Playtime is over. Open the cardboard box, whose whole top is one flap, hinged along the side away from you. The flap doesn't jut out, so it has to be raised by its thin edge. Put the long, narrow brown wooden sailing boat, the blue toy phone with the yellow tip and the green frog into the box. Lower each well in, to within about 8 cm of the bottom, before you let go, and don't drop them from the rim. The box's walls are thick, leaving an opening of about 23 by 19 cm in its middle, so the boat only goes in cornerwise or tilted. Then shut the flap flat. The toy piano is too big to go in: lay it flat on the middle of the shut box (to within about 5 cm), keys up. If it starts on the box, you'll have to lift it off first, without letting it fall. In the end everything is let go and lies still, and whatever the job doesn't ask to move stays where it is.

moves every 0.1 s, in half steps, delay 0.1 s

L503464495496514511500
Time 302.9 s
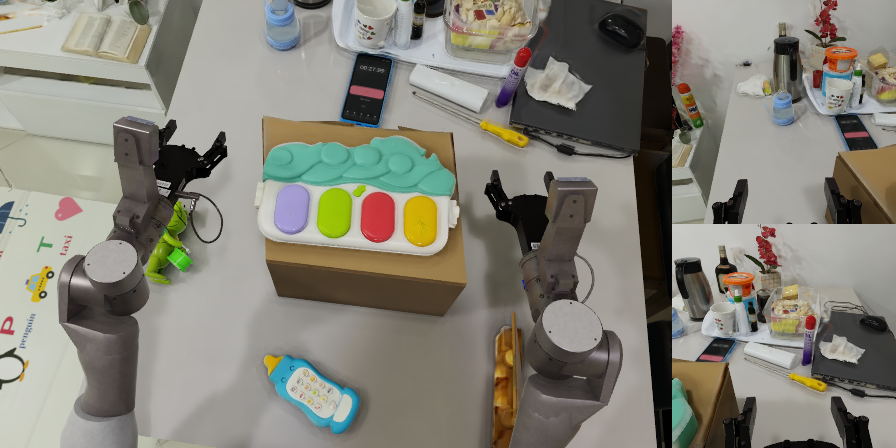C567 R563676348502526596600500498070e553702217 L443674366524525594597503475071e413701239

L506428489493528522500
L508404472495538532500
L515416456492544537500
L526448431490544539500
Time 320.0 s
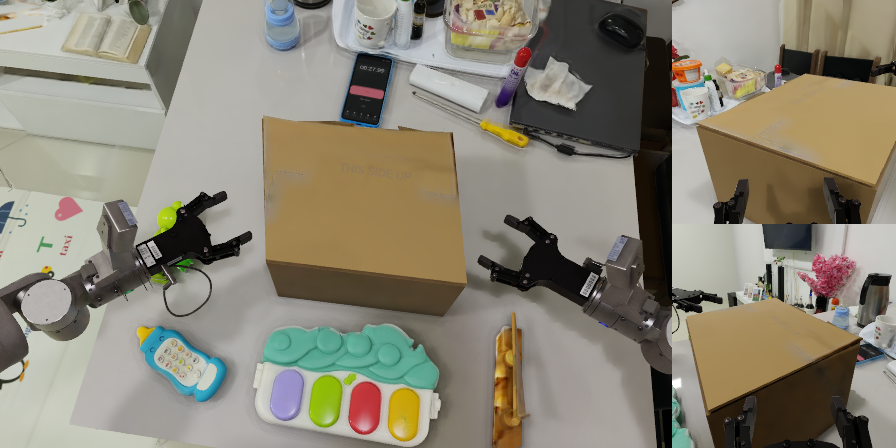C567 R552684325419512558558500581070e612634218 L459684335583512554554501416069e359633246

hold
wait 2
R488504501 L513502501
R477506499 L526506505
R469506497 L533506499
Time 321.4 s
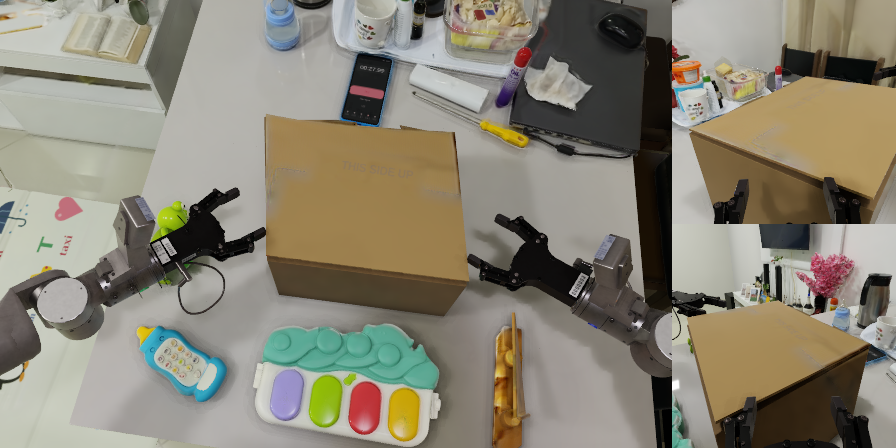C567 R548681325420512559560501580070e613634217 L464682336582513556556501417069e360633249

R486458501 L511458495
R488470501 L511468494
R487478499 L511478494
R487490497 L510488492
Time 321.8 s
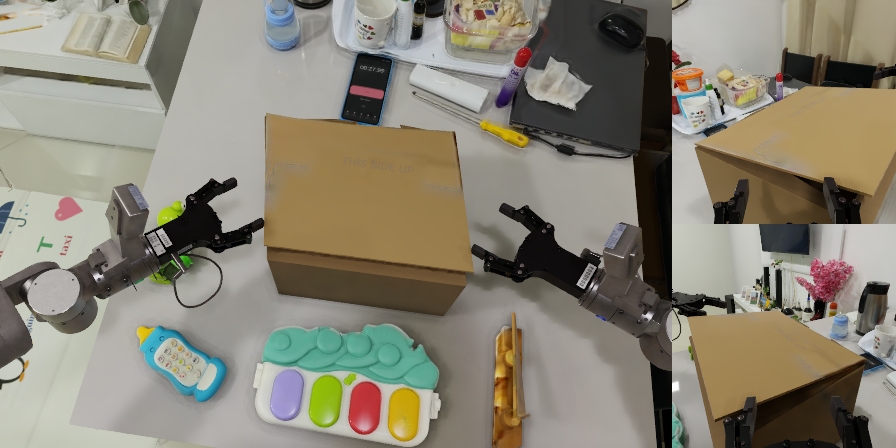C567 R548675326420512559559500580070e613633215 L464676337582512556556501417069e359632247

R487494497 L510492492
R487496495 L510494490
R487496495 L510494490
R487496495 L510494492
R487496497 L512494491
R487496497 L512494491
R487496497 L512494489
R500500498 L480498484500508502500
R512504499 L446500479499510506500
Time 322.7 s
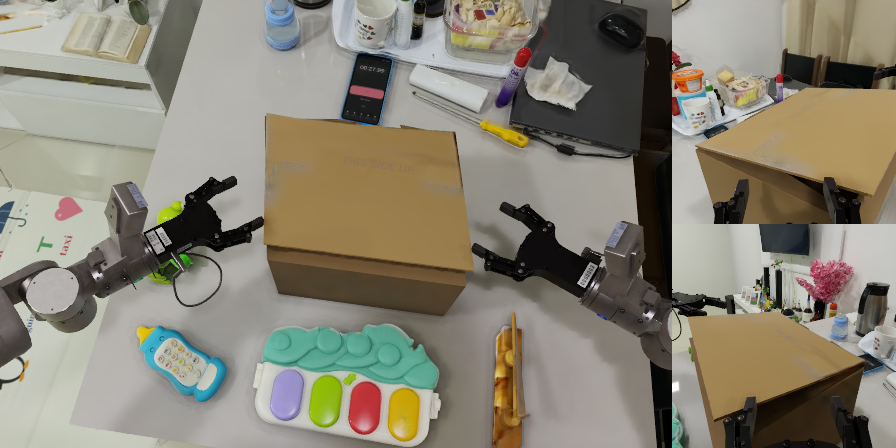C567 R548674326420512558559500581070e613633215 L464675336583512554554501416069e359632245

R513524503 L434520471500518527500
R509542504 L444534459504528544500
R484536500 L453532455504532548500
R467518501 L453530455504532546500
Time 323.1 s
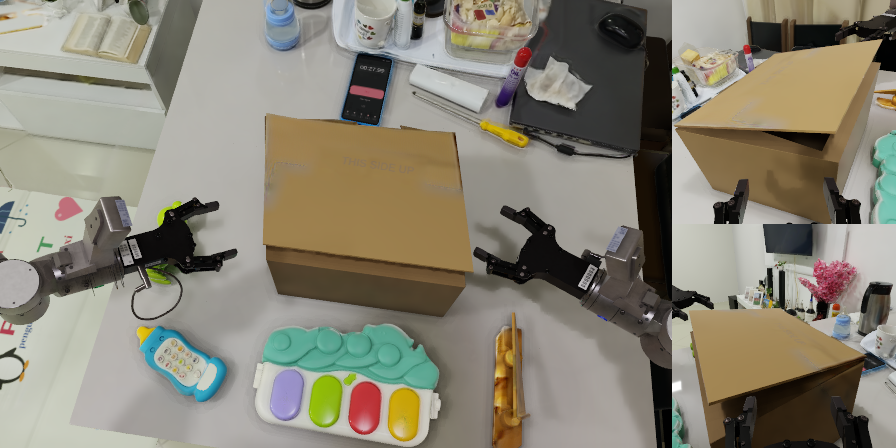C567 R549678326419511558558500581070e613633217 L455681327587532538536511407069e356633236

R455492500 L457530454502532547500
R456480497 L457532454502532549500
R475450507499506496500 L459532452504534548500
R492428520496514493500 L462532449502534547500
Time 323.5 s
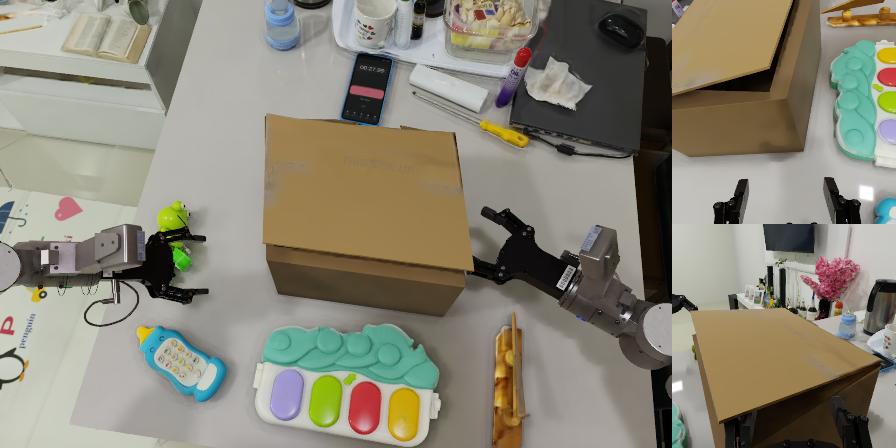C567 R542677326420513558559501581070e613633217 L446689316577561517506520402069e355633233

R500400537496518491500 L464532448502536549500
R502390545496518491500 L466532448502536549500
R505390558499516494500 L466534448502536549500
R507400568499514494500e495488534 L466536446502536549500
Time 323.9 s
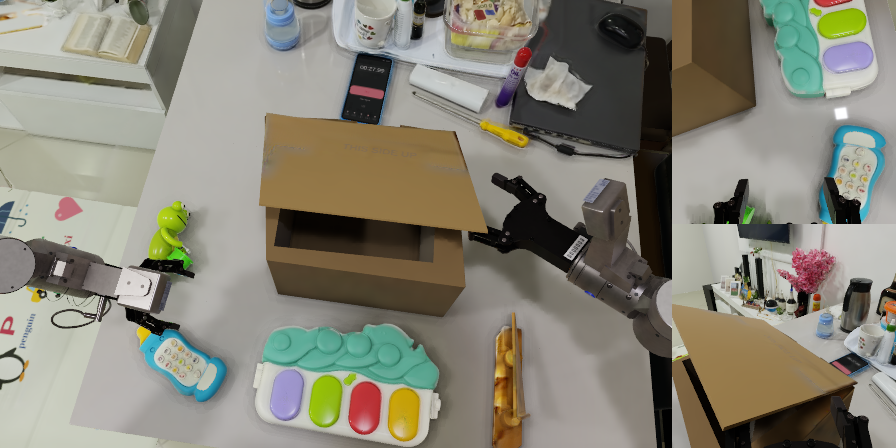C567 R542661334429521567569502573070e613629215 L438697304553585501473518405069e356631236

R508414582498514492500e489486554 L467540444502536547500
R512424592497514495500 L467544444500536547500
R511442598494514493500 L478550454500528537500
R513448606494514493500 L486552464500522527500
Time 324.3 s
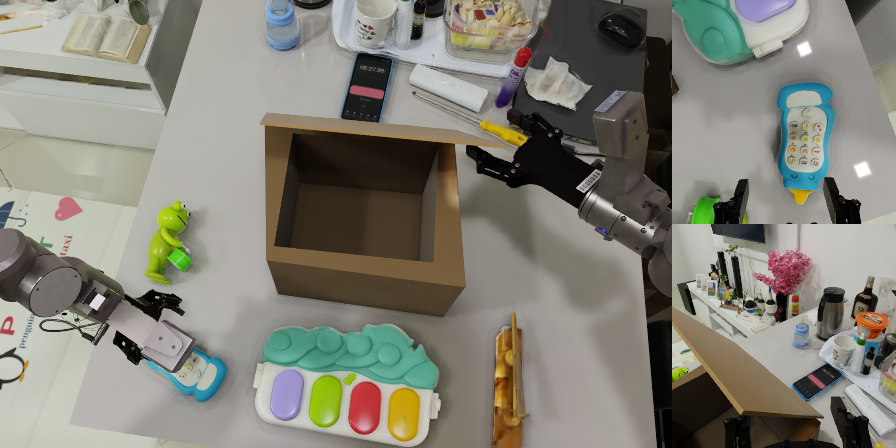C567 R544645350436526572575501566070e610626225 L431706294521598493447506415069e357629242

R513466606494514493500 L493534477497510513500
R513478608494514493500 L499512488
R511490586495512495500e460496570
R506496566497510495500e466504552
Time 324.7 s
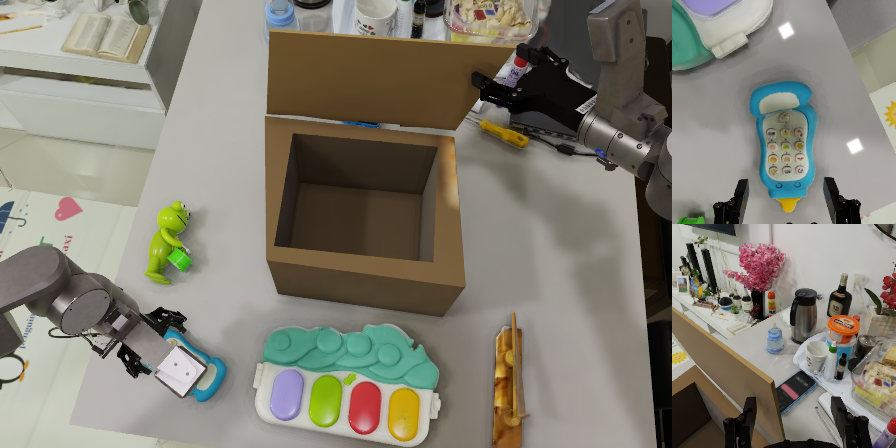C567 R547639370444532577581500558070e603621240 L430711291512599491441500420069e359628245

R503502534498506498500
R501502512
R503502503
R502502502
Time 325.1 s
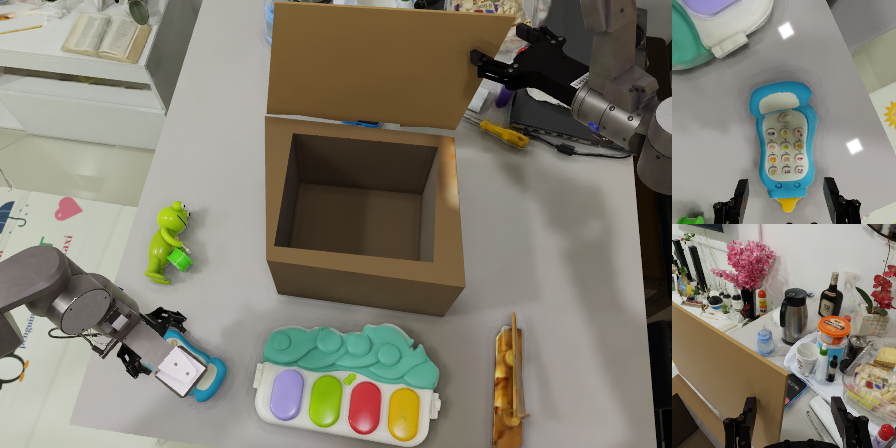C567 R547639376447533578583500556070e600621245 L430711291512599491441500419069e359628245

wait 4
L503520495
L506540490
L507548486
L508548488
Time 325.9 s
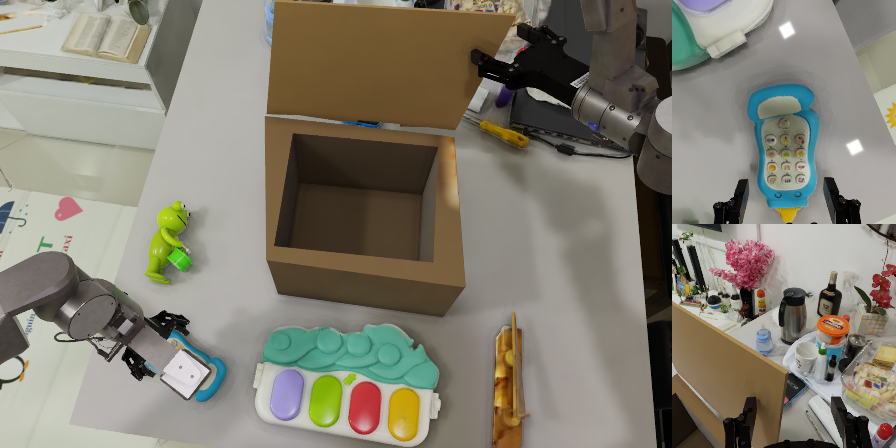C567 R547639376448534578583500556070e600621245 L430716290512599492441500419069e359629246

L506544490
L503542495
L502534498
L500526498
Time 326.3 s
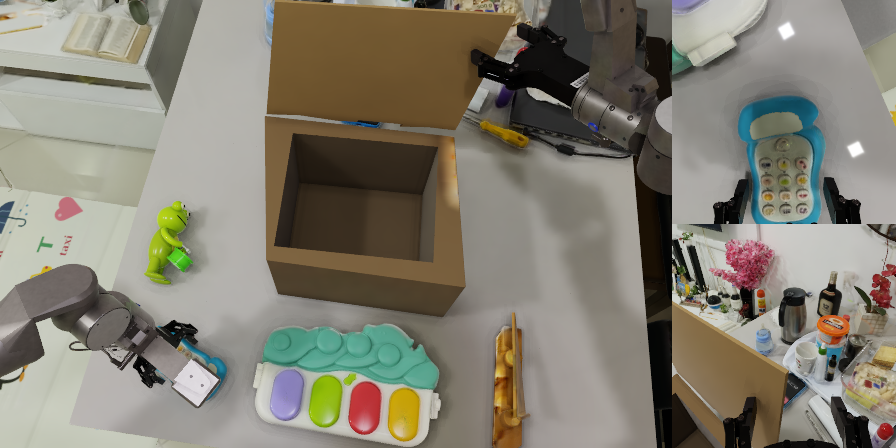C567 R547639376448534578583500556070e600621245 L431725289512599491441500419069e360629249

L500512498
L500504498
hold
hold
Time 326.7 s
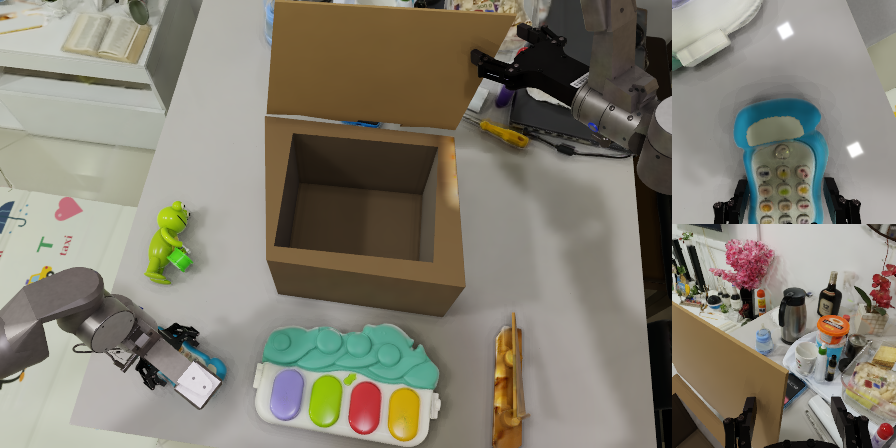C567 R547639376448534578583500556070e600621245 L431727288512599491441500419069e361630250

R512492471 L500500500502500500460
R524484442 L500500500502500500460
R532484419503490493500 L500500500500498500460
R527490408503480485500 L500500500500498500460
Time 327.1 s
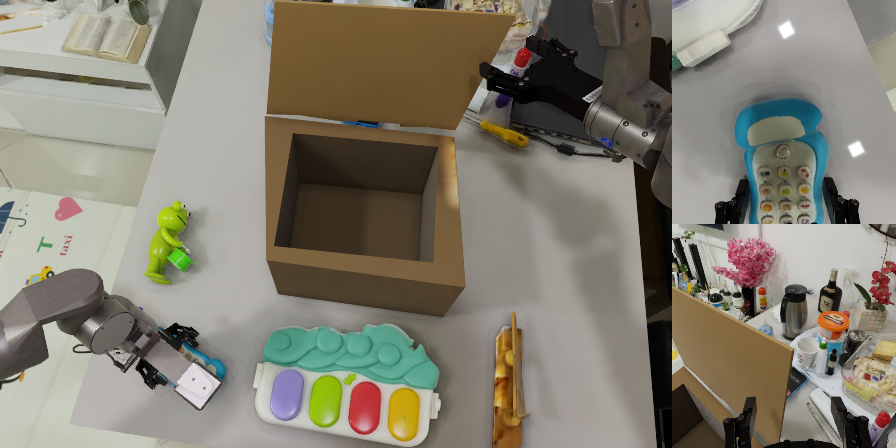C567 R550638368447534577582499557070e604621239 L431727288512599492441500419067e361630250

R519514416503468475500 L500500500500500500460
R509530428503456469500
R505542438503452467500 L500466502500494500490
R509540439503454467500e500504502 L500434502500488500490
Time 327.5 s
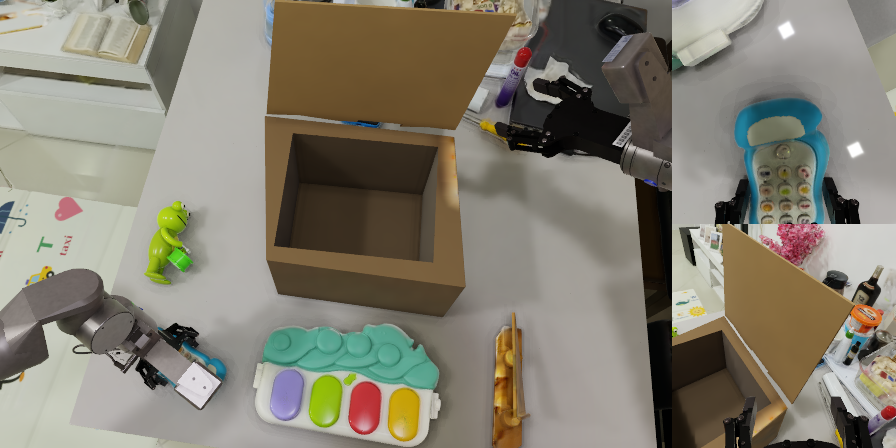C567 R552643351435545562562484577070e608621231 L431726288512599491442499418067e360630249

R507540437504454464500e499504504 L504394507504480499490
R505540438505452466500 L504374507504476499490
R507542437503452467500 L514364515505474497490
R505542439503452465500 L520364524507474496490
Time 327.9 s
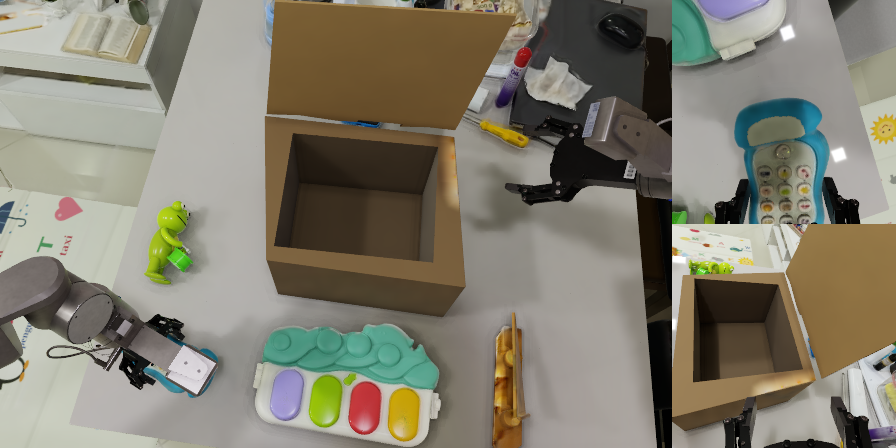C567 R553652337431561539526470592070e607620231 L431707287513599491455498411067e359627244

R505540439503452465500 L534372542508472500490
R503540438503452465500 L545372556507466503490
R505542438504452464500 L566398576507468503490
R502542434504450464500 L581428583504470501490
